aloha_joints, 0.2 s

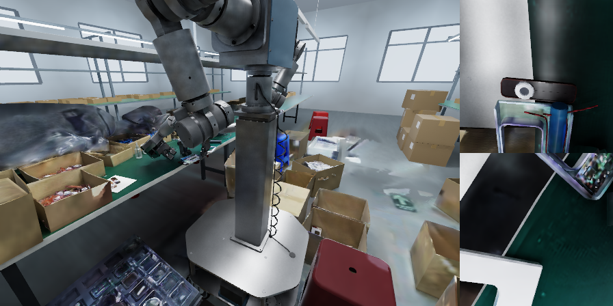R joints 114 -108 -21 16 -81 -56 -35, 338 -4 20, 2 -4 -100, -97 25 -3, 61, tips -105 -37 152, -143 -110 147, -110 -121 149, -52 -80 42, -35 -101 42. L joints -78 -104 -68 76 -122 15 -74, 375 90 73, -46 -50 -73, 63 39 -67, 78, tips -107 42 150, -140 124 148, -117 143 150, -47 83 40, -29 104 40. Camera -275 735 401, 45 -81 -37, -88 -48 0
[-1.365, -1.818, -1.184, 1.329, -2.134, 0.254, -1.299, 0.46, -0.107, 0.042, 0.150, -0.140, 0.124, 0.148, -0.117, 0.143, 0.150, -0.047, 0.083, 0.040, -0.029, 0.104, 0.040, 1.988, -1.883, -0.366, 0.274, -1.413, -0.973, -0.612, 0.38, -0.105, -0.037, 0.152, -0.143, -0.110, 0.147, -0.110, -0.121, 0.149, -0.052, -0.080, 0.042, -0.035, -0.101, 0.042]

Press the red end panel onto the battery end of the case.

[-1.365, -1.822, -1.186, 1.330, -2.128, 0.249, -1.302, 0.45, -0.107, 0.042, 0.150, -0.141, 0.125, 0.148, -0.118, 0.144, 0.150, -0.047, 0.084, 0.039, -0.029, 0.104, 0.039, 1.987, -1.874, -0.364, 0.282, -1.418, -0.982, -0.616, 0.35, -0.105, -0.037, 0.152, -0.143, -0.110, 0.147, -0.110, -0.120, 0.149, -0.052, -0.080, 0.041, -0.035, -0.101, 0.042]
